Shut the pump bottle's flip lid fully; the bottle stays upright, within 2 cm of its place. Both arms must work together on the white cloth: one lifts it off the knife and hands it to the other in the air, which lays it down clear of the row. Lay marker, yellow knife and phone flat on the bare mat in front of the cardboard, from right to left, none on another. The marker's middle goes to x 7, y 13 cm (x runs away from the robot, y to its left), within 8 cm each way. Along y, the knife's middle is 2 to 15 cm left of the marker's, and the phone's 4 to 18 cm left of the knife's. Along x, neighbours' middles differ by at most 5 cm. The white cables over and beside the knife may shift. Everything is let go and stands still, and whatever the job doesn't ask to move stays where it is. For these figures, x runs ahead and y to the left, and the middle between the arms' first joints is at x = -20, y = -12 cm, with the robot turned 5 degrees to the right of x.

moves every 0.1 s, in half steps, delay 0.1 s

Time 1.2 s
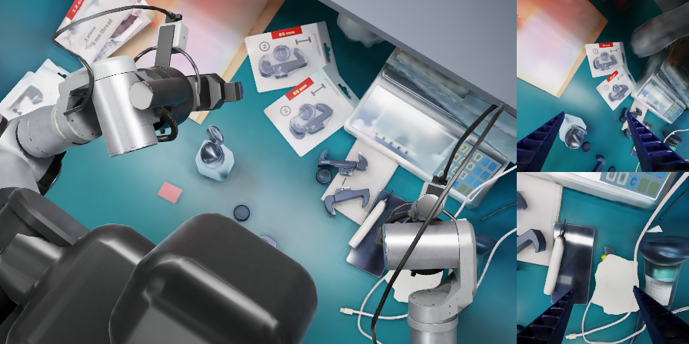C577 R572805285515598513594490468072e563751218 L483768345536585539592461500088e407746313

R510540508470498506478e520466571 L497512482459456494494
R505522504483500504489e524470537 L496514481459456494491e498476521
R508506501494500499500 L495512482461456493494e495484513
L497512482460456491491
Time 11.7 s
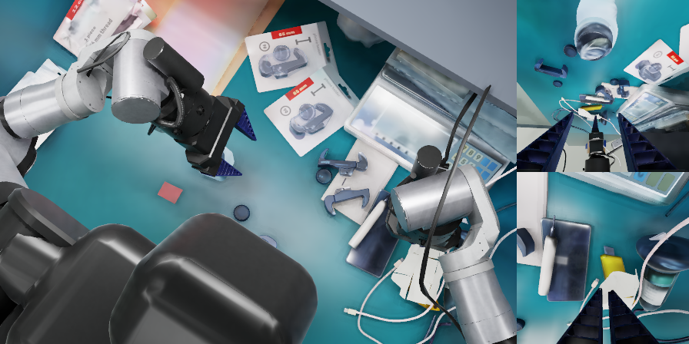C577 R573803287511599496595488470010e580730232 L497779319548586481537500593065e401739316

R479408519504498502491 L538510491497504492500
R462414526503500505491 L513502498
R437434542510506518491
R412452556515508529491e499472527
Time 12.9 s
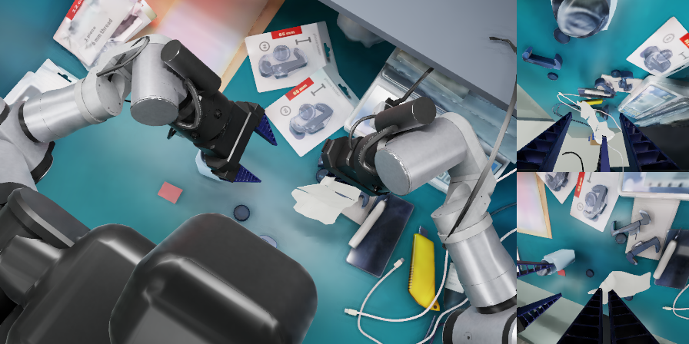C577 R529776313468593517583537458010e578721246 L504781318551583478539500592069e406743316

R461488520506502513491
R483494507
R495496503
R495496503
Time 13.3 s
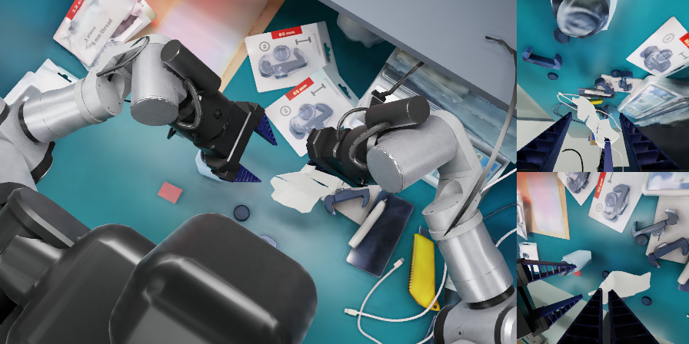C577 R523774316462590521580544458009e576723247 L504781318551583478539500592069e406743316

R495496503
R497496502
hold
hold
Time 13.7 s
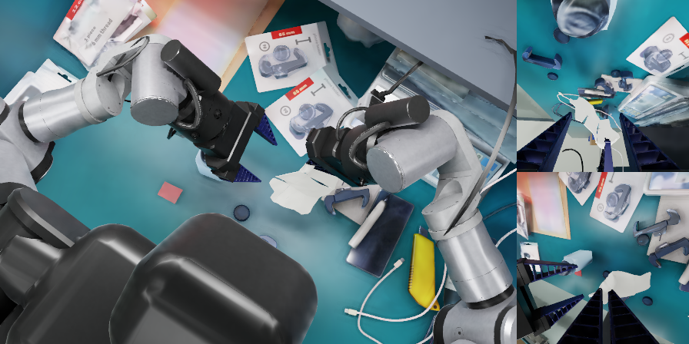C577 R522774316461590521580544459009e576723247 L504781318551583478539500592069e407743316

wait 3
L512506486500500500509
L527512472500500500509
L539516465498500501507
L544516469
L546518475
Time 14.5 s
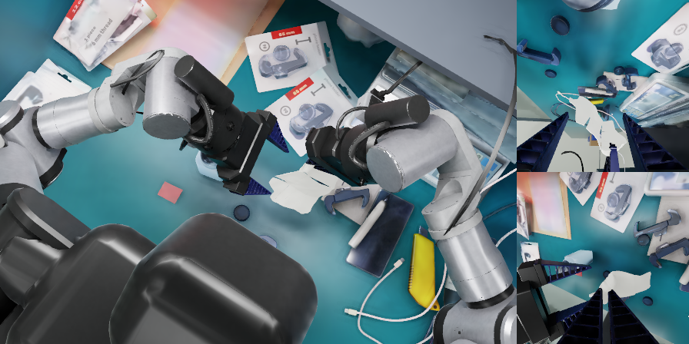C577 R522774316461590521580544459009e576723247 L510783313552583479538499592079e411745315

L546520478
L527512486498500501460
L508504494498502501460
L498502501500500500460
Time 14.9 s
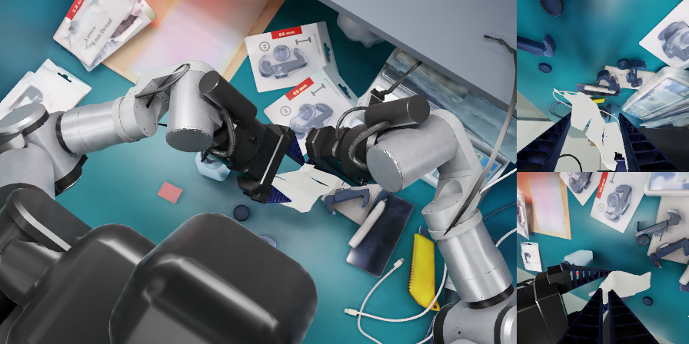C577 R522774316461590521580544459009e576723247 L517786310552583478539500592056e417748315

L498504501500500500460
L497502500500500500465
L498502501500500500483
L499502498498500501490
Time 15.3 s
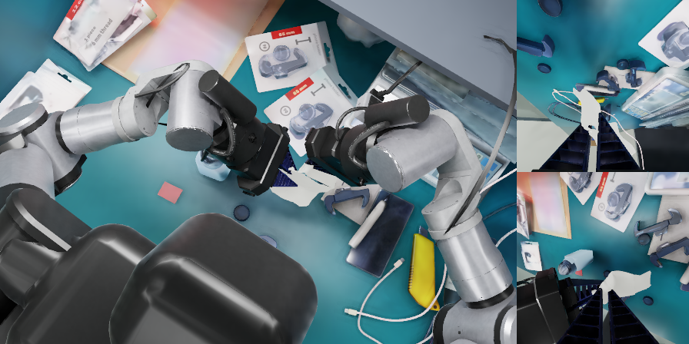C577 R522774316461589521579545459009e576723247 L517786310552583479539499592010e417748315

L499502498498500501491
L499500498500500500491
hold
hold
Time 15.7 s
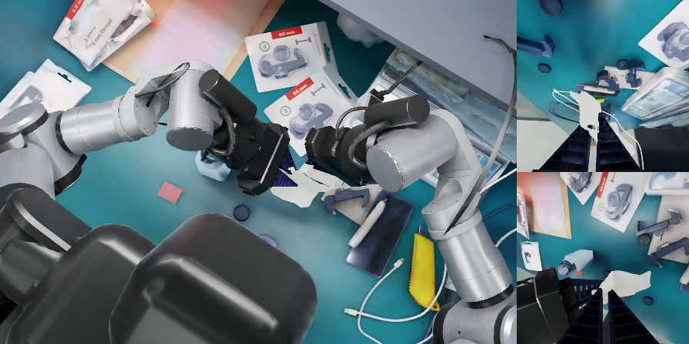C577 R522774316461590521579545459009e576723247 L517786310552583479539500592010e417748315

hold
hold
R502502499500500500518
R502502499500500500518
R502500499500500500514
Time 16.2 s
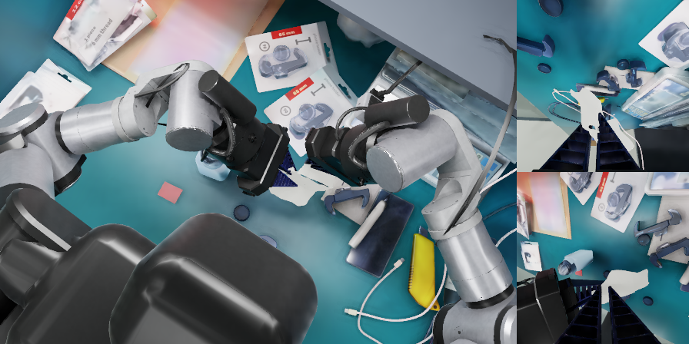C577 R522774317461590521580544459018e576723247 L517786310552583478539500592009e417748315

hold
hold
hold
hold
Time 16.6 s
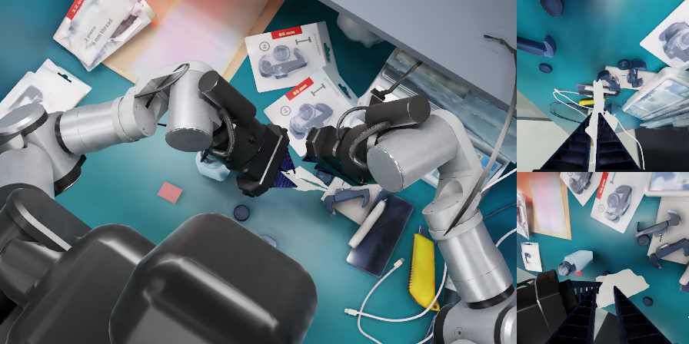C577 R522774317461590521580545459026e576723247 L517786310552583478539500592009e417748315

R518488490
R536474482
R562486474495504493500 L473498507
R572506464491506487500 L448496512
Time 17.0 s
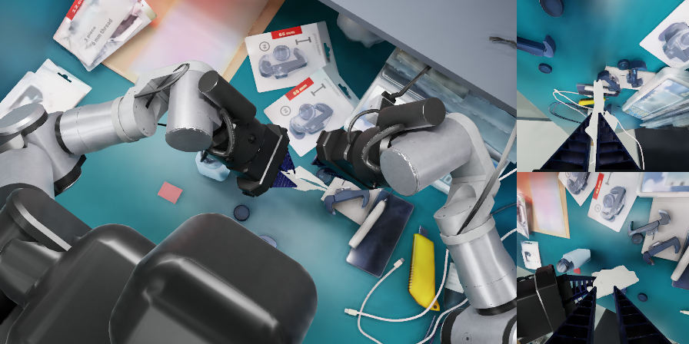C577 R527771314462590521580544458026e578721245 L516786310552583478539500592009e415748314

R568544462486510480500 L434502490515518494491
R558574464483512475500 L438504463532536487491
R550590460481510472500 L434510444537542486491
R551588462481512472500 L429514437537542486491
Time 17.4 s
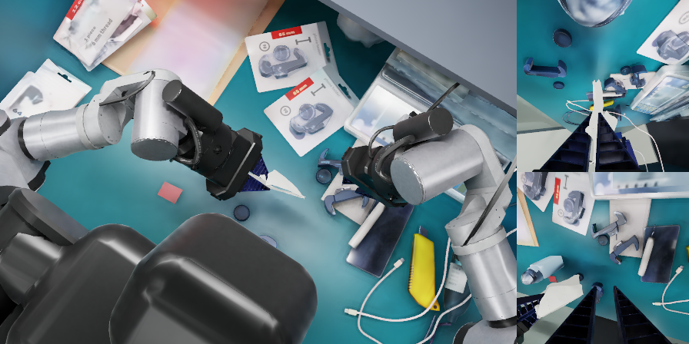C577 R541781307477596514582527449026e581720241 L504786307553583483553483583009e402744310

R548588464480512475505 L425520445539544485491
R549588466479512473505 L422520452537544486491e403454434
R535580473485508481500e488512511 L421526460537542486491e409440432
R521570481492504489500e491512504 L422528469537540486491
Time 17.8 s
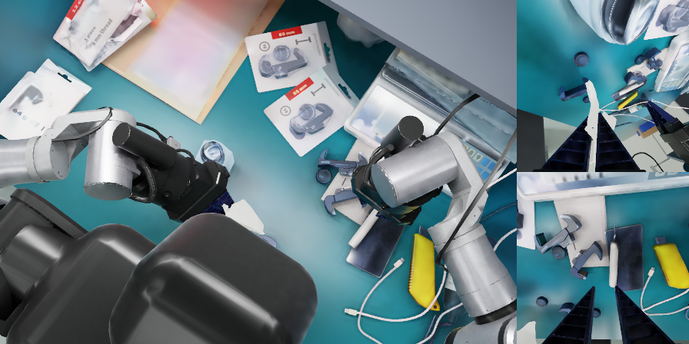C577 R552799300496600502580504440030e578724242 L489790298558581489572456554009e383737300

R513562494497502495500 L434538475524528493491
R500562497 L450542481514516495491
R499538498 L464552486506506498491
R498514497 L468560486
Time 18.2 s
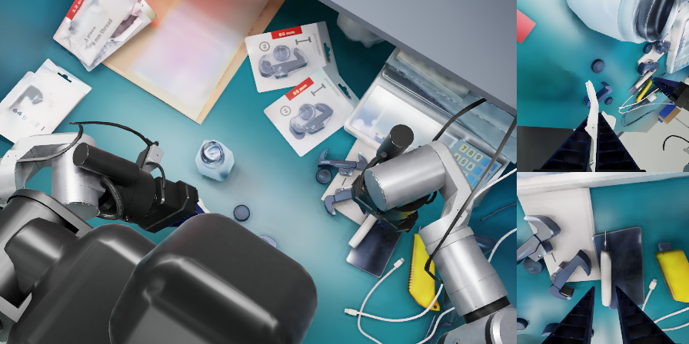C577 R554810298499600500579500439030e576727243 L478797294562578492576443531009e372725291

L475560488
L476558490
L479546490
L480536489e499508481
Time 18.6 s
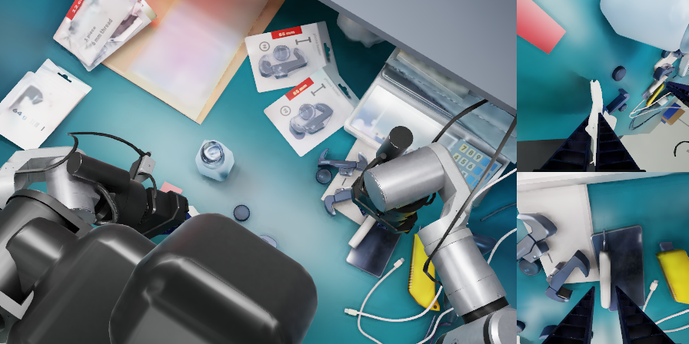C577 R554811298499600499579500439030e576727243 L473808292561578492576443531009e371726287

L480532489e497506482
L480530492
L487518495498500501537
L495508496498500501537
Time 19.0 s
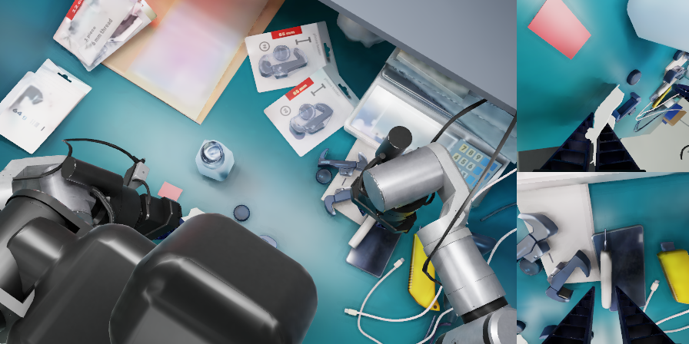C577 R554811298499600499579500439030e576727243 L470814290561579492576444531013e370726285

L499502498500500500529
L499502498500500500509
hold
hold
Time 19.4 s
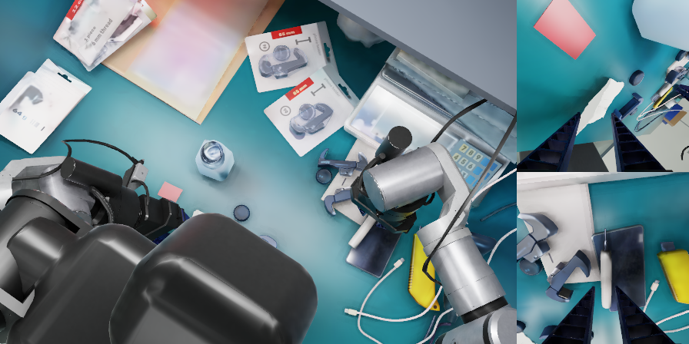C577 R554811298499600499579500439030e576727243 L469815290561579492577444531045e370726285

hold
hold
hold
hold
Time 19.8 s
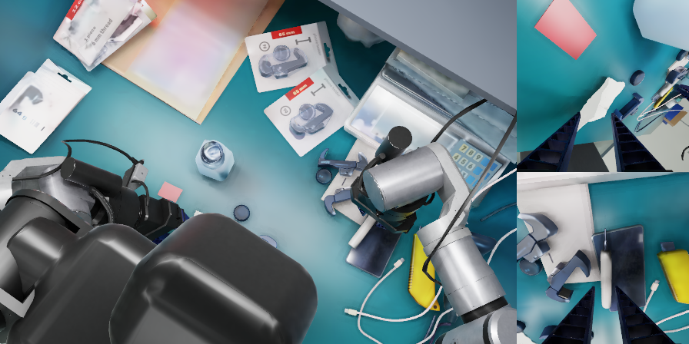C577 R554811298499600499579500439030e576727243 L469815290561579491577444531045e370726285

L487482502
L473466504
L466452507
L463448506
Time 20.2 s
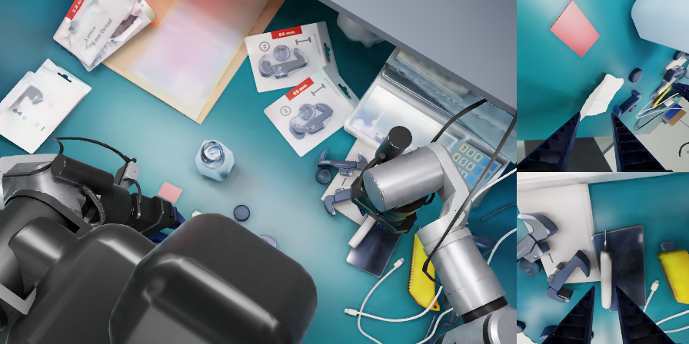C577 R554811298499600499579500439030e576727243 L465811290561579491577444532045e368719287

L463448506
L466452507
L482472503e495452511
L496490501e498490497
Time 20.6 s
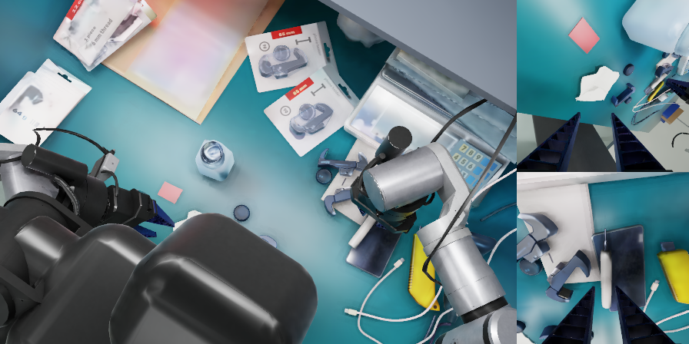C577 R554811298499600499579500439030e576727243 L458801292561579491577444532045e365704292

L503496500
hold
hold
hold
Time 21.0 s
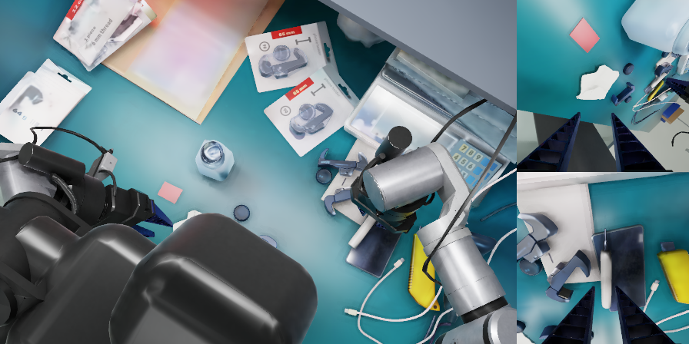C577 R554811298499600499579500439030e576728243 L458801292561579491577444532045e365702291

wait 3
R498510494
R495520489
R495524489
R497522495
R499520498
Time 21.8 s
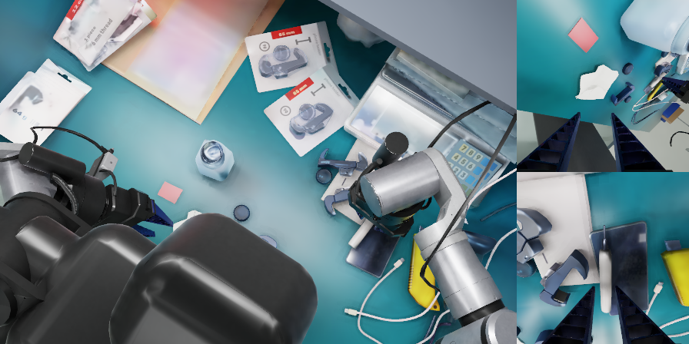C577 R553815297500600500579500439030e576729242 L458800292561579491577444531045e365702291

R500516497
R499508498500498500469
R502504499500498500469
R499502498500500500482
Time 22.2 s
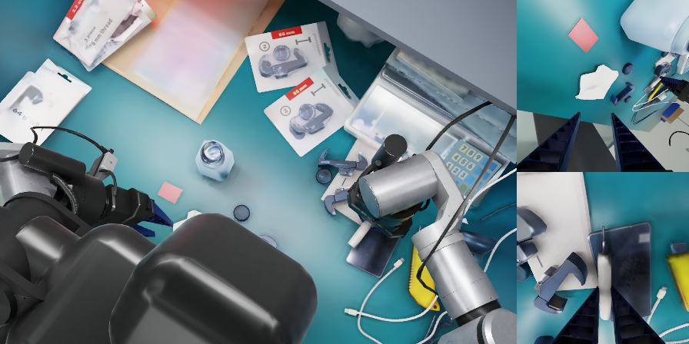C577 R553817297500600500579500439017e575730242 L458800292561579491577444531045e365702291

R499500498500500500484
R499500498500500500484
R499500498500500500484
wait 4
R500478500 L518492512493492505500
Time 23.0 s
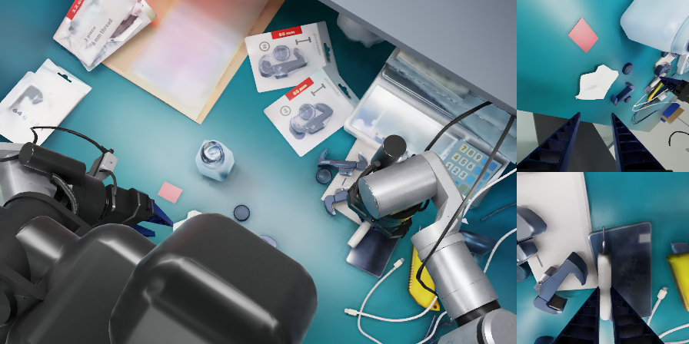C577 R553817297500600500579500439016e575730242 L458800292561579491577444531045e365704291

R500456500 L536482524490484510500
R490442514502518499490 L567466546486474512500
R479442519502538499490 L583456556480466517500
R464442525503548500490 L595450566480464517500
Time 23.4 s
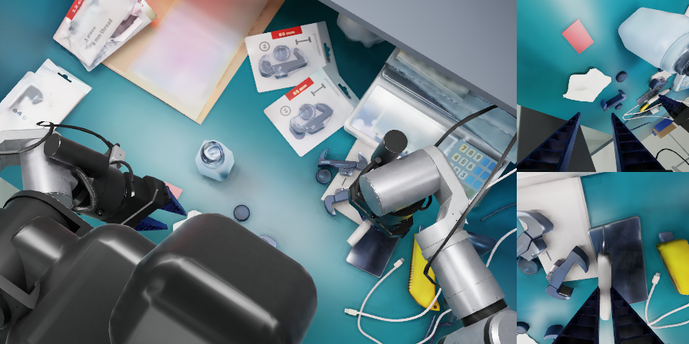C577 R552810297500600499572499431016e576728242 L466797297554584491575457550045e368714292

R455442529503550500490 L595450563480464517500
R453446530501552502490 L594452561480464517500e613588595
R455452529500552500490 L592454562478464518500e628566596
R455456529502552499490 L592454562478464518500
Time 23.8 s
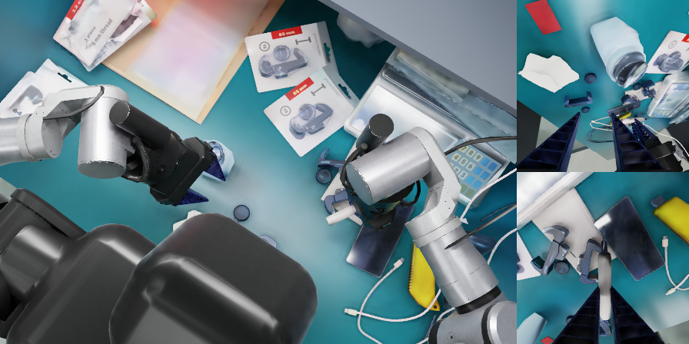C577 R544799302500600499540499408016e574726247 L484788309544589491561477576045e387733308

R451454532503552500490e488476535 L591454563478464518500
R451454532503552500490e489470537 L577462554481470515500
R456454531502552499490 L563470544483474514500
R452454529500552500490 L533486523491486509500
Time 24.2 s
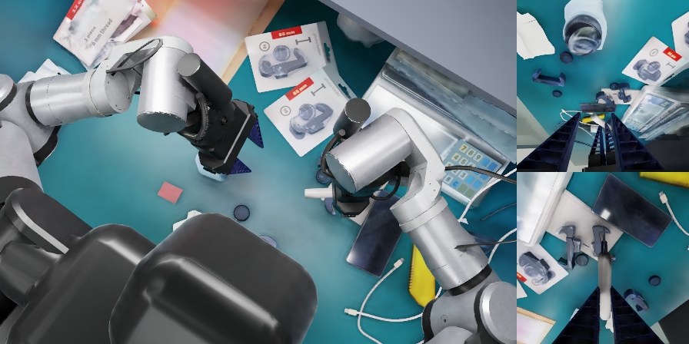C577 R534790307500600499501499400016e571723253 L500779320536592487542497591045e410737323

R451452532500552500490 L511496509e507478517
R459460529502544499490e485462535 Le489478512
R467468523502536499490e493456529
R489484512500518497490
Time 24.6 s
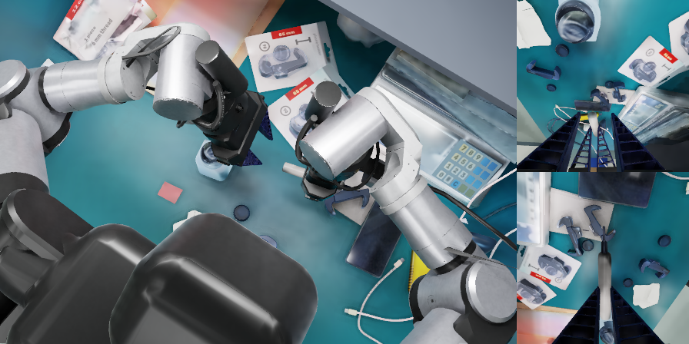C577 R525782312499600499466499406016e567719260 L503778322535593486539499592045e415734327

R497494507
hold
hold
hold
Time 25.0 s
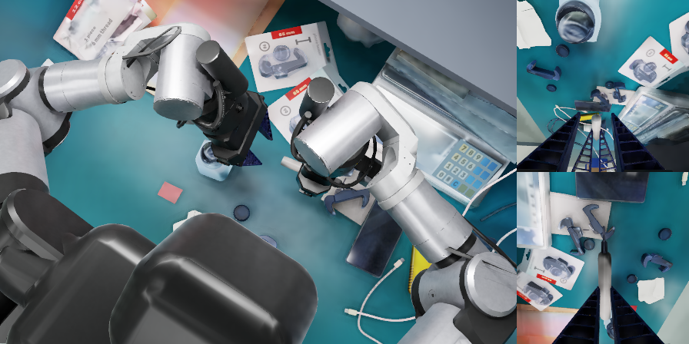C577 R524781313500600499461499408016e567717261 L503778322534593486539500592045e416734327

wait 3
L514504492
L531506485
L542508480
L543510482
L542512480
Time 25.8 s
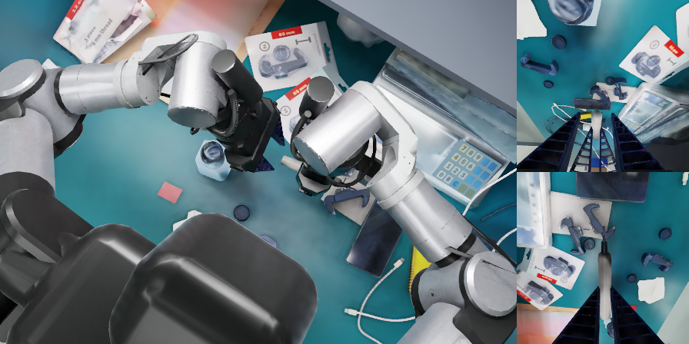C577 R524781313500600499461499408016e567716261 L509780320535593486539499592045e421735328

L541510481e536498506
L525506490500500500460e519494506
L508502497500500500460
L500500500500500500468
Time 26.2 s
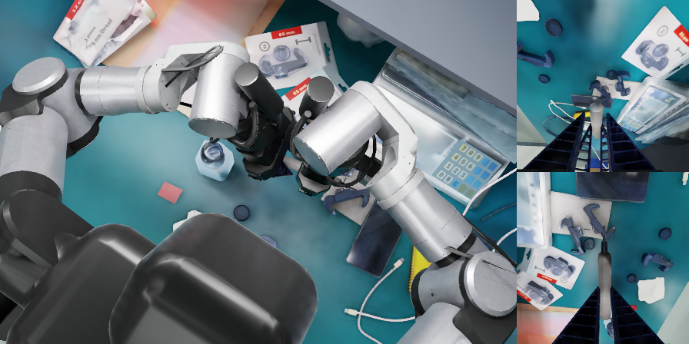C577 R524781313500600499461499408016e567716261 L516781317535593486539499592024e427735328

L502500499499500498484
L502500499499500498484
L502500499500500500484
hold
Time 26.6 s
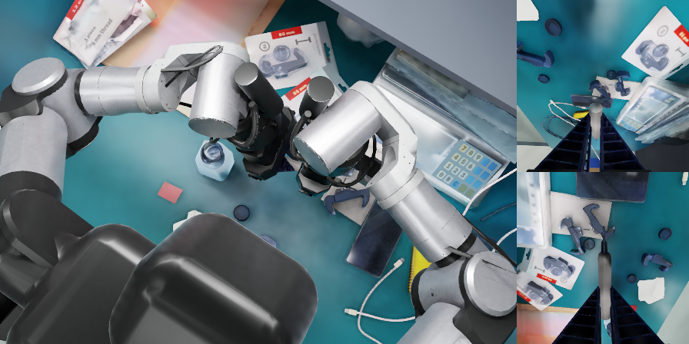C577 R524781313500600499461499408016e567716261 L516781317535593486539500592016e426735328

hold
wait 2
R500500500500500500518
R500500500500500500518
R500500500500500500515
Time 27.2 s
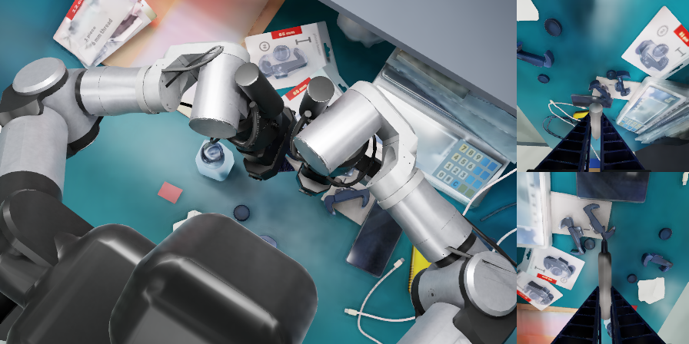C577 R524781313500600499461499408024e567716261 L516781317535593486539499592016e427735328

hold
hold
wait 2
R520486491 L471500511
R539472482 L444498522
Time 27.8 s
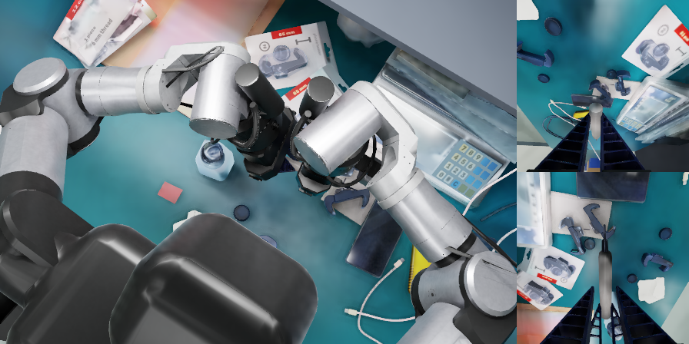C577 R524780313500600499461499408032e567716261 L515781317535593486539500592016e425735328

R553484475500482500507 L417488528500520500490
R550506470500462500507e545470463 L405478528499542498490
R546526468500452500513e541474464 L396472533500550500490
R544536469500444497509 L394472533500554500490
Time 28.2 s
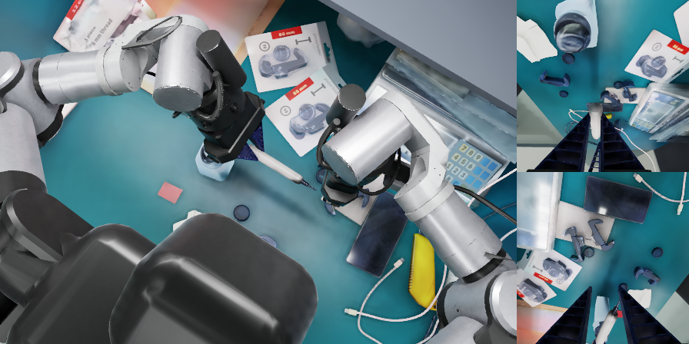C577 R533779309499600500480500402040e574713255 L498778322531593478558500582016e412729329

R538542466498444501514 L394474533500556500490
R539544465498446501509 L394478533500556500490
R540542467499446498513 L406494534500556500490e469446507
R538542466499444498509 L415510535501556502490e482450510
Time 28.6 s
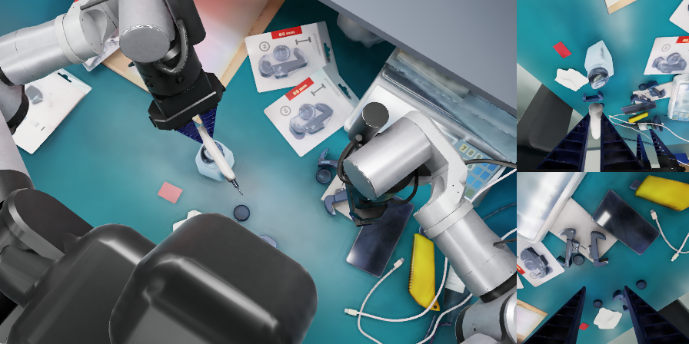C577 R541786303500600500522500402057e579713249 L476774327519592467587499549016e403721330

R539542468498444501514 L426536537501556502490
R540544467498446501510 L438552536498558501490
R540544467499448498514 L452576536498558501490
R539542465499446498509 L464592540500558503490e548512516
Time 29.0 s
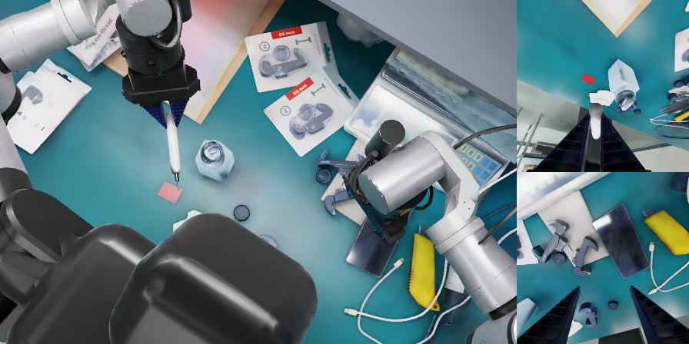C577 R549795297499600500560501420074e582714244 L462782335504593463600499508016e404717331

R534540469499444498513 L469602536500556503490e558512516
R534542472499446498509 L471602539500556503490
R526546474498462501508 L480592527498538501490
R526552477497478500500 L488578518498520501490
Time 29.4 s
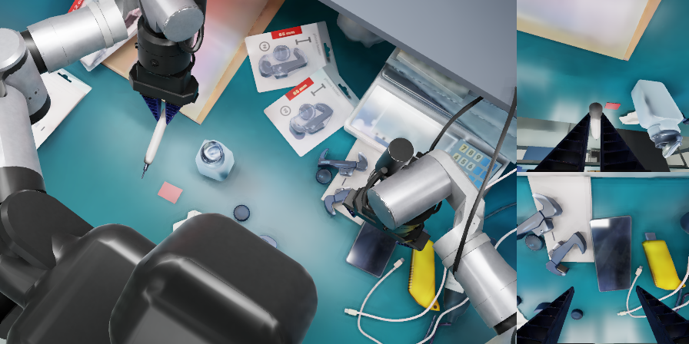C577 R555803292500600500587501450088e583716240 L456802342488593465594499467016e415722333

R517558486499492498500 L491570509500508503490
R506562491 L497566500
R500540493e489530495 L499538498e512506499
R503516493e494518495 L496514498e502496503
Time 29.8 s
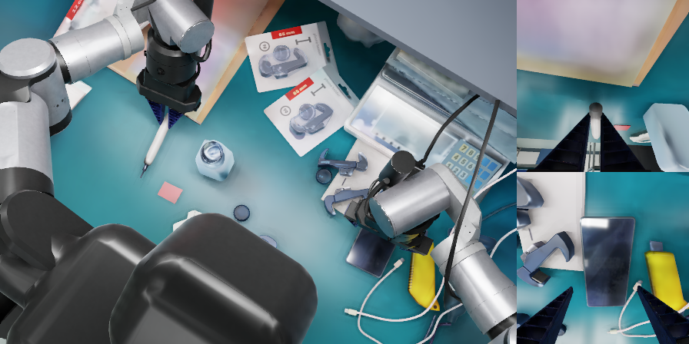C577 R557813290500600500590500456091e582720238 L455815344485593465592500461016e421727332

L498500504
hold
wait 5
R500504500
R500508500
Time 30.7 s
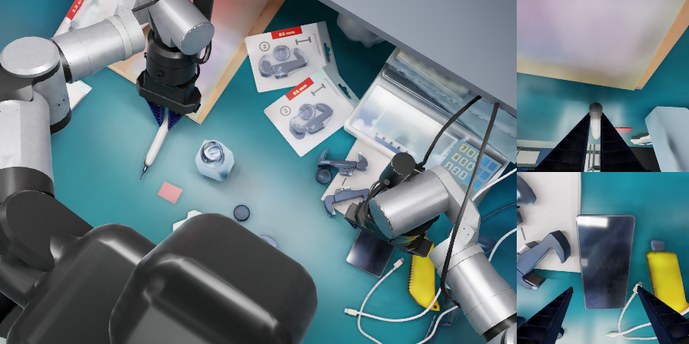C577 R557814290500600500590500455091e582722238 L455816344485593465592500461016e422727333

R500512500
R500510500
R500510500 L500504500
R500512500 L500508500
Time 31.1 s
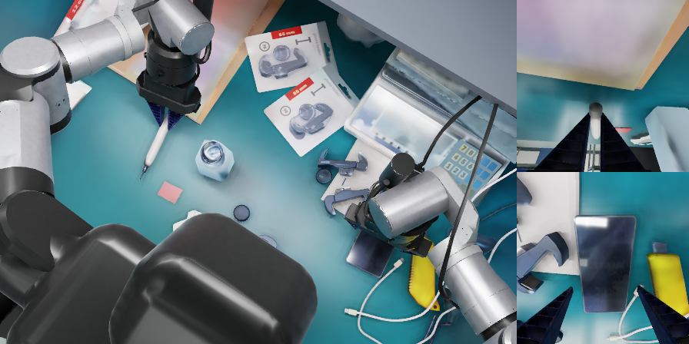C577 R558816290500600500590500455091e581723238 L455816344485593465592500461016e422727333

R500514497 L502512499
R500510497 L500510500
R500510500 L499506498e501492504
R500512500 L499506498e501490504
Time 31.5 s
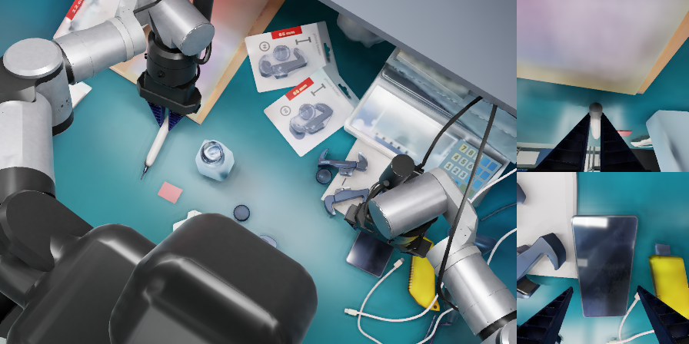C577 R558818290500600500589500455091e581723238 L455818344485592465592500461016e423727332

R499512498 L500504503
R499508498
R500504500 L503504500
L502506499
